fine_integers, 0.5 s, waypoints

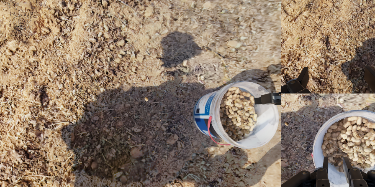R 500 -450 377, -1 13 -99, 0 -99 -13, 26. L 372 338 461, 46 -1 -89, 1 -100 2, 88. Camera 456 7 868, 13 -14 -98, -2 -99 14
49966,-45027,37670,-30104,-42,85,2595,37240,33836,46146,30396,288,7404,8758

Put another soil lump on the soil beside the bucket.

51303,-51785,23829,-30090,-50,119,2552,37240,33836,46147,30396,289,7404,8760
